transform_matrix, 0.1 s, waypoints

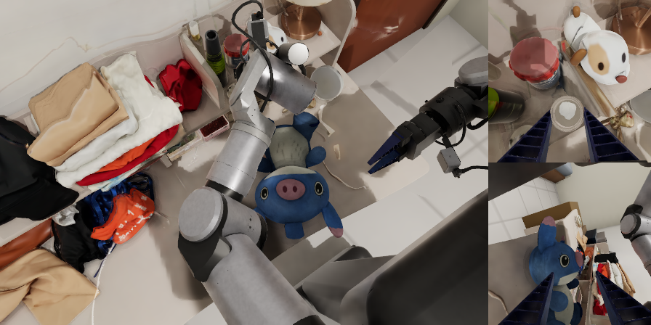R 198 -131 192, -9 96 -26, 23 28 93, 59. L 559 -70 171, 60 -30 -74, -43 -90 2, 42. Camera 172 228 854, 27 -18 -94, -55 -83 0
right matrix: -0.968 0.233 -0.089 0.198 -0.022 0.279 0.960 -0.131 0.248 0.932 -0.265 0.192; gripper: 0.059
left matrix: 0.675 -0.428 0.602 0.559 -0.306 -0.904 -0.300 -0.070 0.672 0.018 -0.740 0.171; gripper: 0.042

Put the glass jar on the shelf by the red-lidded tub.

right matrix: -0.967 0.240 -0.084 0.198 -0.014 0.278 0.961 -0.131 0.253 0.930 -0.265 0.193; gripper: 0.060
left matrix: 0.671 -0.428 0.605 0.562 -0.309 -0.904 -0.296 -0.070 0.674 0.012 -0.739 0.169; gripper: 0.000
